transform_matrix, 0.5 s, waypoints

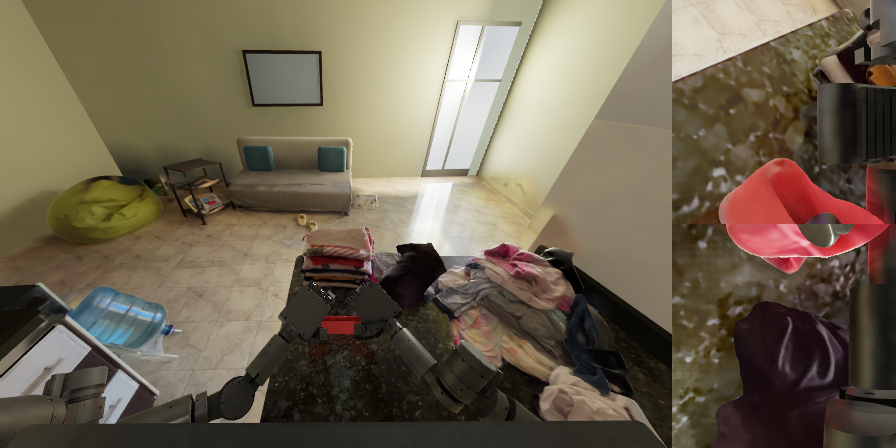R 448 -97 116, 28 -10 -95, -96 -5 -27, 0, tips -60 -82 122, -61 -97 121, -32 -87 82, -6 -90 64. L 450 61 118, 29 8 -95, 95 -16 27, 0, tips -58 97 113, -56 112 111, -22 98 91, -11 105 33. Base. Camera 50 1 723, 83 -1 -56, 0 -100 0
right matrix: 0.024 -0.960 0.278 0.448 -0.993 -0.055 -0.103 -0.097 0.115 -0.274 -0.955 0.116; gripper: 0.000; thumb: -0.060 -0.082 0.122; index: -0.061 -0.097 0.121; middle: -0.032 -0.087 0.082; ring: -0.006 -0.090 0.064
left matrix: 0.126 0.950 0.286 0.450 0.985 -0.155 0.081 0.061 0.122 0.271 -0.955 0.118; gripper: 0.000; thumb: -0.058 0.097 0.113; index: -0.056 0.112 0.111; middle: -0.022 0.098 0.091; ring: -0.011 0.105 0.033
base: 0.000 0.000 0.000

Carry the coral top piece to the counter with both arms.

right matrix: 0.024 -0.960 0.279 0.408 -0.994 -0.052 -0.093 -0.094 0.104 -0.275 -0.956 0.081; thumb: -0.060 -0.081 0.122; ring: -0.005 -0.090 0.064
left matrix: 0.125 0.950 0.285 0.411 0.985 -0.154 0.083 0.064 0.123 0.270 -0.955 0.080; middle: -0.022 0.099 0.091
